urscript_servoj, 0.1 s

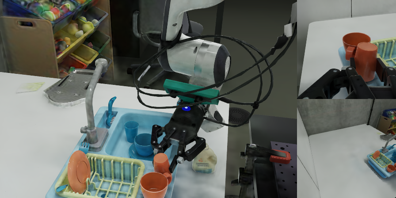R joints -8 48 -26 -128 80 87 6, 406 -21 134, 25 92 -30, 96 -27 -3, 38. Camera 322 537 640, 18 -84 -51, -98 -21 0
servoj([-0.1353, 0.8391, -0.4608, -2.2345, 1.3918, 1.5193, 0.1134])
rq_move(145)

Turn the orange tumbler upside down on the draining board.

servoj([-0.1535, 0.8583, -0.4472, -2.2135, 1.4207, 1.5083, 0.1001])
rq_move(255)
